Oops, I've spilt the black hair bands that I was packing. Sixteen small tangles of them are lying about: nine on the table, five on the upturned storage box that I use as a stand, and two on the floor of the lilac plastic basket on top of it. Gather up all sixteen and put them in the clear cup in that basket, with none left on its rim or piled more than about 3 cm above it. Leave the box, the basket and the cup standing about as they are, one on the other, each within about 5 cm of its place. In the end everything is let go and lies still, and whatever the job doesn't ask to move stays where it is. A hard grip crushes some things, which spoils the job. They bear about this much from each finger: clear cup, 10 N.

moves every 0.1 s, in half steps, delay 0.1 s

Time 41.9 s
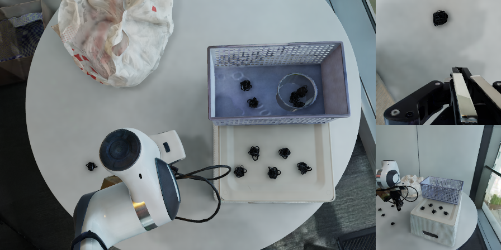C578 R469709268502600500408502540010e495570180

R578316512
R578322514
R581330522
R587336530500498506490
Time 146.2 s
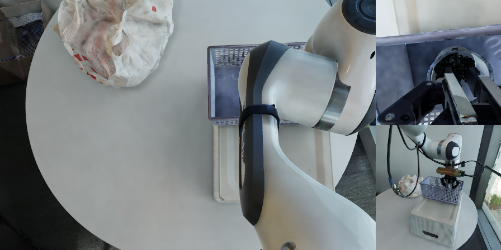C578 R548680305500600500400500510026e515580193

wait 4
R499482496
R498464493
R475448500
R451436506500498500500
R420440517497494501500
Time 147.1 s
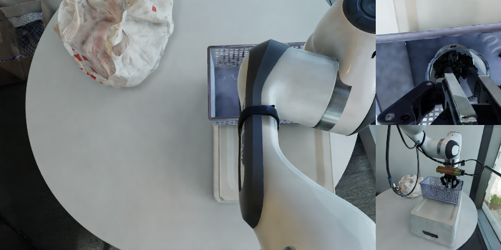C578 R546676306500600502400500509026e514580192

R400448525496494501500
R394472531494494498514
R397494534494494498514
R419530531495496496511
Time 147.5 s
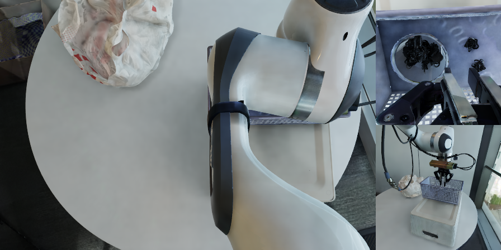C578 R530671310498600502400498503038e511579192

R438558531493496495500
R467584529494496494500
R485598531496498494500
R501588528498500493500
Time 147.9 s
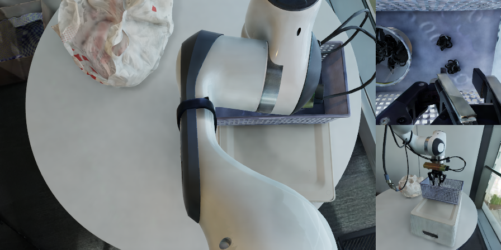C578 R520680312497600500400497500040e509582196

R507574522498500493500
R508546513500500494500
R506526506501500492500
R507510505501500492500
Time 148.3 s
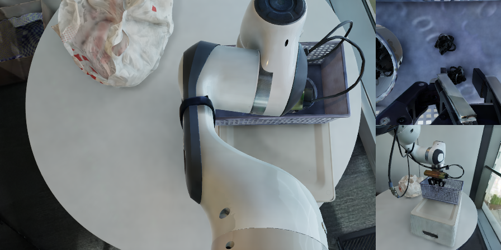C578 R520690313497600500400497500040e510586200

R506502502498500493500
R506500500498500493500
R506500500498500493500
R506500500498500493500
R506500500498500493500
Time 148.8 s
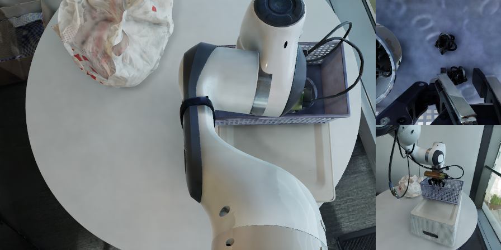C578 R520691314497600500400497499040e509586200

R504500501498500493500
hold
hold
hold
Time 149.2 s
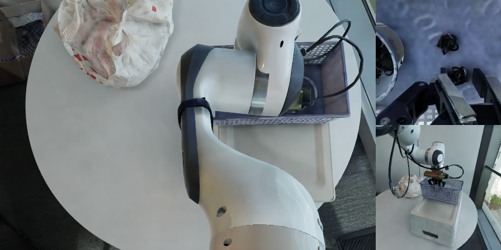C578 R520691314500600500400500499040e509586200

R504500501
R506500500
R504500501
hold
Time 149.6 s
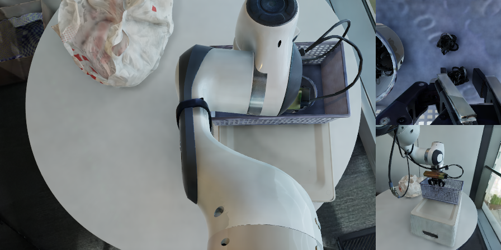C578 R521691313500600500400500500040e509586200

hold
hold
hold
hold
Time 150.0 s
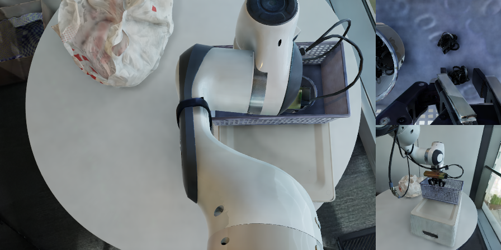C578 R521691314500600500400500499040e509586200

hold
hold
hold
R500500500500500500460
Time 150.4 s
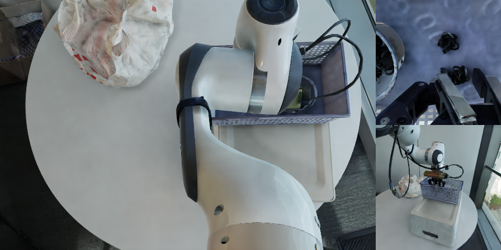C578 R521691314500600499400500500040e509586201

R500500500500500500460
R500500500500500500464
R500500500500500500473
R500500500500500500484
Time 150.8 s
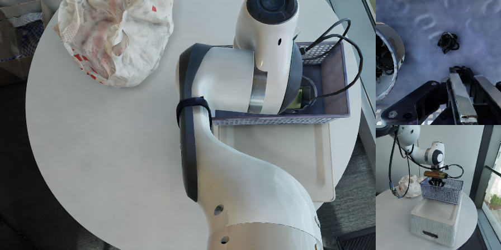C578 R521691314500600499400500500016e509586200

R500500500500500500484
R500500500500500500484
R500484500
R500468500
R513430494
R527398488
R555380477
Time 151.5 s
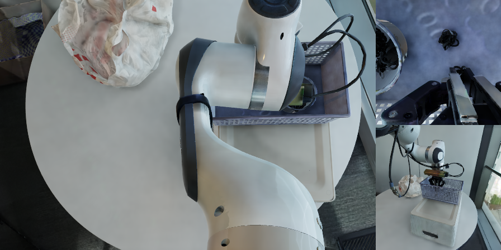C578 R522685315501600499400501500016e509585199

R578374466
R601406459
R617442456
R611494460
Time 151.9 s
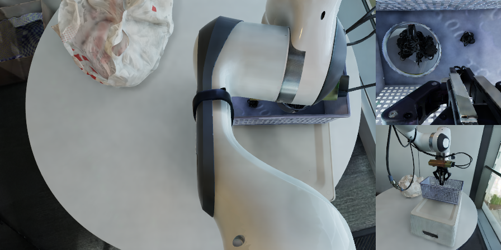C578 R536669311502600499400502501016e512582196

R596532468501496504490
R557554477502496507490
R523564489502496507490
R498556499504496506490
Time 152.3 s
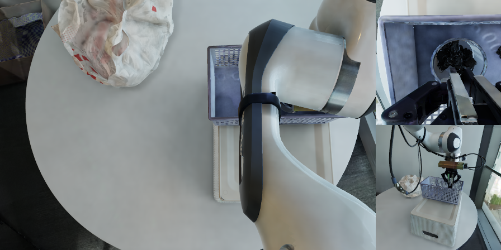C578 R550674306502600497400502501016e516582195

R489546502506496506490
R487528502507496505514
R485516501507496505510
R485506499507496505510
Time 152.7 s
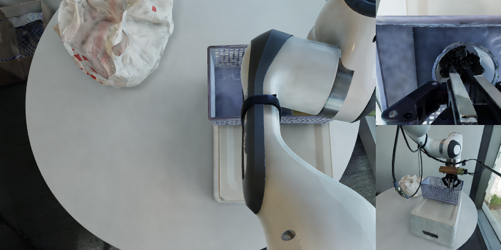C578 R549679306502600497400502501024e516583196

R487504500507496505500
R487502500507498505500
R489502500507498505500
R490502499507498505500
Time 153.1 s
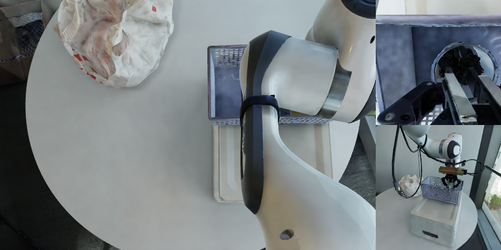C578 R549680307502600497400502501025e516583196

R489502496504498506500
R492498493503498503500
R496494492
R498492493
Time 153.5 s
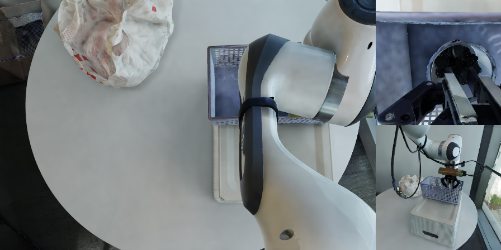C578 R548680307501600499400501500025e516583195

R499494496
hold
hold
R501504503
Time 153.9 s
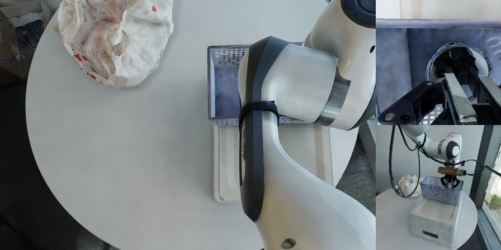C578 R548679306500600500400500500025e516581194

R501504503
R501502504
R502502505
R502502505
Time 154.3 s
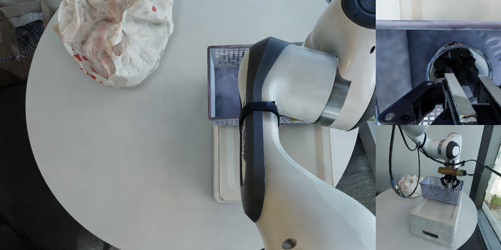C578 R547679306500600499400500500025e516581194

R502502505
R502502505
R502502505
R502502505
R502502505
R502502505
R502484501
R501466498
R475450491497512501500
R447440482491524501500
R414442472485544501500
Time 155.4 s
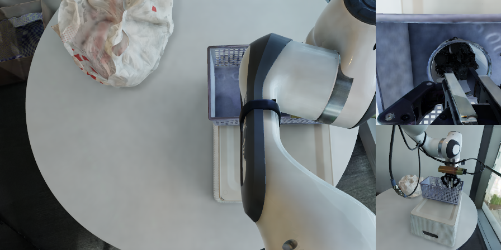C578 R546676307500600500400500503025e515581194

R392448469480558502500
R387470471477570500514
R393490473475578500514
R422522479475580500511
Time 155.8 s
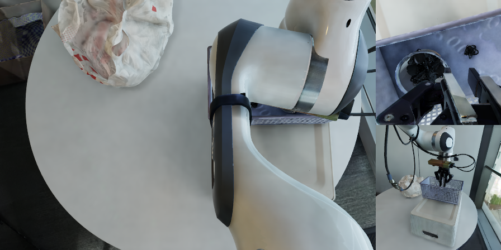C578 R530671304497600492406500533038e512581194

R447550488473580497500
R482578498475568498500
R503596503478558497500
R508586503484540497500
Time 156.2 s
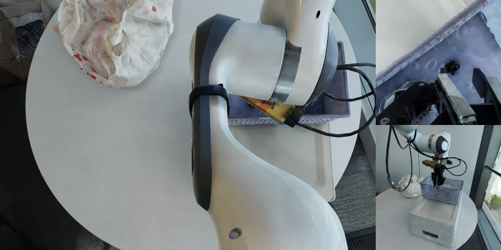C578 R524680303492598484422504563040e510584198

R505570498489524496500
R498540495495514496500
R494518492499508497500
R494502492499506497500
